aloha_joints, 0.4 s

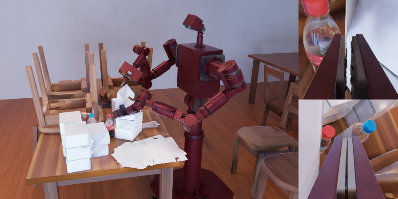R joints 154 -100 -106 -100 14 114 -35, 493 -94 335, 68 30 -67, 71 -50 50, 0. L joints 32 88 -43 -62 -79 59 44, 545 32 183, 16 -84 -51, -98 -19 1, 2. Camera 949 1677 903, -32 -88 -34, -94 34 0
[0.551, 1.543, -0.747, -1.085, -1.385, 1.029, 0.765, 0.02, 2.685, -1.740, -1.842, -1.740, 0.237, 1.982, -0.607, 0.00]

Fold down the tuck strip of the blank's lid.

[0.551, 1.543, -0.747, -1.085, -1.385, 1.029, 0.765, 0.00, 2.655, -1.760, -1.876, -1.776, 0.215, 1.992, -0.576, 0.00]
